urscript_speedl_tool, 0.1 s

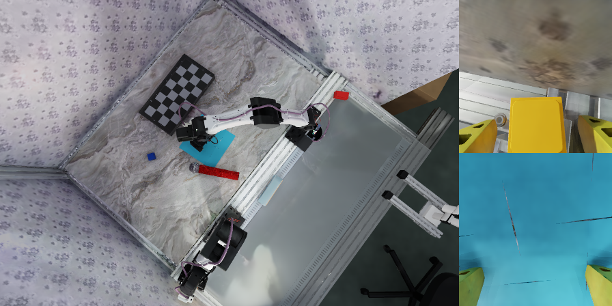R -113 1074 180, -2 100 1, 64 0 77, 81. L -172 1068 -467, -30 69 -66, -91 0 40, 63. Camera 1087, 0 99 10, 100 0 0

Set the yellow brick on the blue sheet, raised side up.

speedl(in_tool([0.000, 0.000, 0.000, 0.00, 0.00, 0.00]), a=5) # right
rq_move(36) # right
speedl(in_tool([0.000, 0.000, 0.000, 0.00, 0.00, 0.00]), a=5) # left
rq_move(85) # left
